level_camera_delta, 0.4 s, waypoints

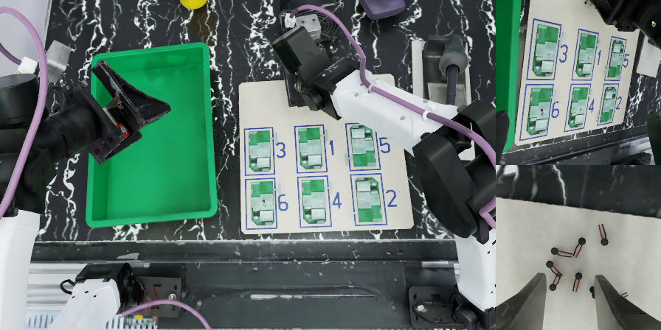R 44 814 412, -11 80 58, 99 2 16, 30. L -206 593 263, 44 61 66, 71 -68 16, 87. Camera 850, -8 95 30, 100 8 0

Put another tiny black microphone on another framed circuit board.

R503504502500502499485 L500500500500500500501
